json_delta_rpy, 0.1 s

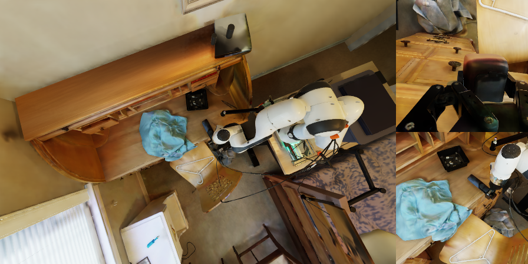R 557 -175 4, 1 -2 -100, 99 17 1, 57. Camera 720 -140 1063, -6 -14 -99, -93 37 0

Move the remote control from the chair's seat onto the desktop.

{"arm": {"position": {"x": 1.3, "y": 0.1, "z": 0.5}, "rotation": {"roll": -0.1, "pitch": -0.2, "yaw": -0.1}, "grip": 0.18}}
